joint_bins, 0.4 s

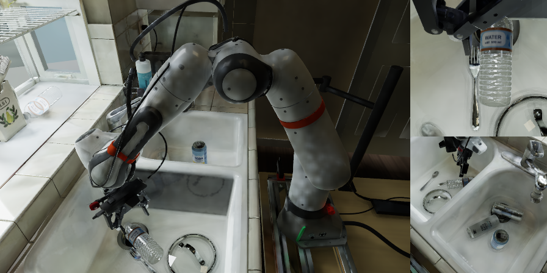R joints 0 31 5 -109 8 122 37, 537 80 -119, -33 16 -93, -60 -80 8, 88. Camera 247 604 657, 9 -80 -60, -99 -11 0

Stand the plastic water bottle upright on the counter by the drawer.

129 129 127 128 128 128 128 254
